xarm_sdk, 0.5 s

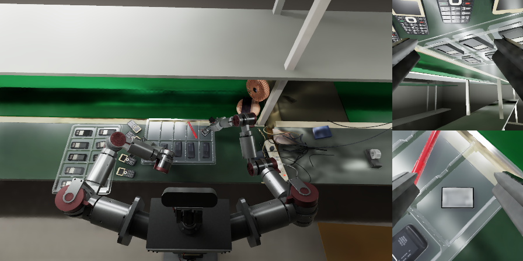R 579 -87 85, 39 40 -83, 72 -70 0, 69. L 434 365 89, 39 72 -58, -88 48 1, 69. Camera -163 -8 1319, 50 -1 -87, 1 -100 2
right.set_servo_cartesian([579.4, -86.9, 85.1, 179.7, -33.9, 46.1])
right.set_gripper_position(706)
left.set_servo_cartesian([434.2, 365.0, 88.5, 179.2, 54.9, -119.6])
left.set_gripper_position(708)

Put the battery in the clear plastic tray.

right.set_servo_cartesian([580.2, -86.7, 94.6, 179.6, -34.1, 46.2])
right.set_gripper_position(725)
left.set_servo_cartesian([434.3, 364.8, 88.6, 179.4, 54.9, -119.4])
left.set_gripper_position(716)
